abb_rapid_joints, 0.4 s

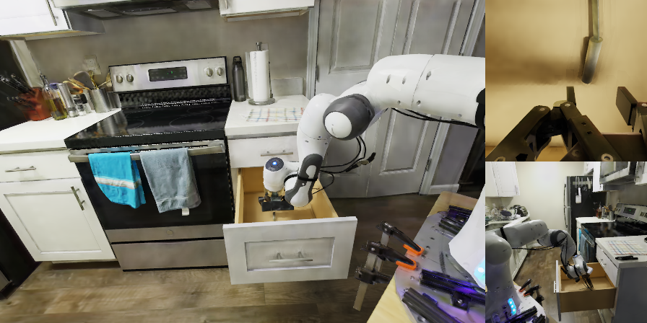R joints 1 84 -11 -72 -42 172 87, 693 -91 -396, 29 -28 -92, 69 73 0, 46. Camera 68 607 326, 69 -58 -44, -67 -74 -7
MoveAbsJ [0.9,83.7,-10.8,-72.5,-41.9,171.6,86.6], vmax, fine, tool0;
g_MoveTo 46.4;

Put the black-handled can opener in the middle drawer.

MoveAbsJ [2.2,54.9,-13.5,-104.6,-47.6,176.1,87.2], vmax, fine, tool0;
g_MoveTo 58.0;
